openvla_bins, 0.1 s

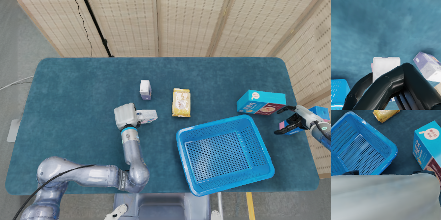R 442 49 695, -65 19 73, 46 -67 58, 99, tips -12 72 136, -19 157 139, -24 80 87, -36 83 68, -53 81 63. L -122 32 765, 33 12 94, -33 -91 23, 38, tips 2 92 120, 19 125 141, 23 76 89, 35 81 71, 51 82 61. Camera 840, 1 -38 -93

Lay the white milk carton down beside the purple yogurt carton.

129 134 127 127 120 141 253 128 128 128 128 128 128 128 128 128 128 128 128 128 128 128 131 125 134 133 141 123 0 128 128 128 128 128 128 128 128 128 128 128 128 128 128 128
